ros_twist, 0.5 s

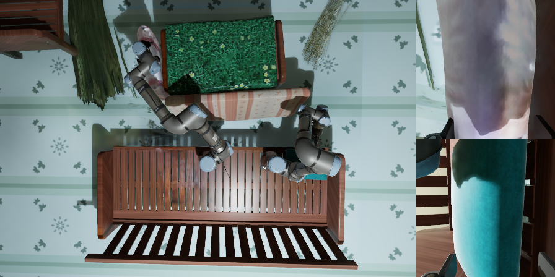R 111 -539 80, -89 1 -45, 45 0 -89, 87. L 704 636 204, -1 5 -100, 16 -99 -5, 84. Camera 219 167 1898, -2 4 -100, 0 -100 -4

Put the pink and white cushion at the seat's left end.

right_twist: {linear: {x: 0.008, y: 0.000, z: 0.005}, angular: {x: 0.00, y: 0.00, z: 0.00}}
right_gripper: {position: 0.088}
left_twist: {linear: {x: 0.000, y: 0.000, z: 0.000}, angular: {x: 0.00, y: 0.00, z: 0.00}}
left_gripper: {position: 0.084}
